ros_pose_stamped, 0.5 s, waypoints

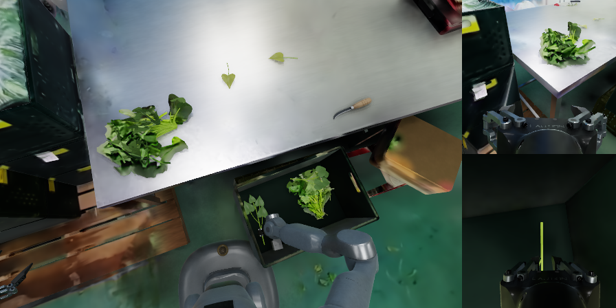R 201 -240 -440, -10 8 -99, -3 100 8, 23. L 303 571 161, 70 -38 -61, -50 -87 -3, 101. Camera 300 -48 899, 27 -7 -96, -17 -99 2
right_pose: {position: {x: 0.2008, y: -0.2401, z: -0.4398}, orientation: {x: 0.015, y: -0.998, z: -0.039, w: 0.050}}
right_gripper: {position: 0.0235}
left_pose: {position: {x: 0.3027, y: 0.5708, z: 0.1608}, orientation: {x: 0.864, y: -0.236, z: 0.432, w: 0.103}}
left_gripper: {position: 0.1010}

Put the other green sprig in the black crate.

right_pose: {position: {x: 0.1968, y: -0.2397, z: -0.4934}, orientation: {x: 0.015, y: -0.998, z: -0.027, w: 0.050}}
right_gripper: {position: 0.0244}
